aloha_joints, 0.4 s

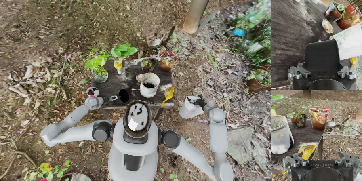R joints -130 28 103 112 64 -34 -34, 416 -452 256, 75 31 -59, 36 -93 -2, 101. L joints 103 -15 -48 -121 -118 27 -5, 387 209 113, 51 -62 -60, -2 -70 71, 89. Camera -169 3 1377, 46 3 -89, 11 -99 2
[1.801, -0.260, -0.833, -2.120, -2.058, 0.477, -0.094, 0.88, -2.265, 0.496, 1.790, 1.957, 1.121, -0.589, -0.586, 1.00]

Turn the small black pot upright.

[1.889, -0.414, -0.833, -2.140, -2.169, 0.364, -0.071, 0.48, -2.265, 0.496, 1.790, 1.957, 1.121, -0.589, -0.586, 1.00]
